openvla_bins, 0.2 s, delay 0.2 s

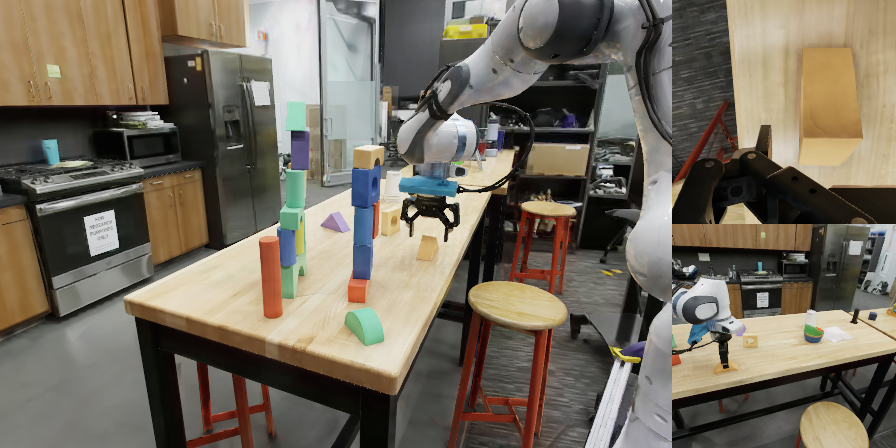R 245 41 1077, 0 96 28, -90 -12 42, 88. Camera 394, 0 -96 -29

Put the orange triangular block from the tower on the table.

128 128 128 128 128 128 255
